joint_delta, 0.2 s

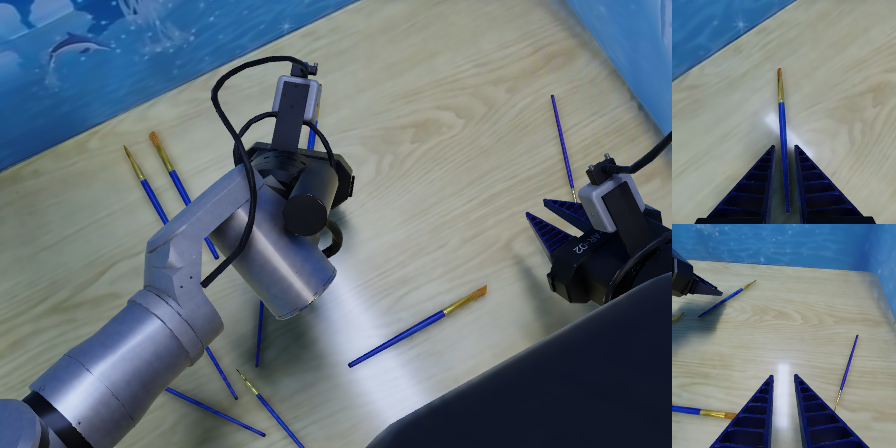R joints 43 -31 3 -138 -19 29 -84, 267 -279 111, 81 12 -57, 14 -99 -1, 23. L joints -63 17 -72 -70 30 45 45, 466 -106 41, 50 -40 -77, -62 -78 1, 21. Camera 149 30 874, 26 -14 -95, -48 -88 0

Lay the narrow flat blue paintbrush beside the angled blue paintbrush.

R500500500500500500500499 L501483503523482499485501
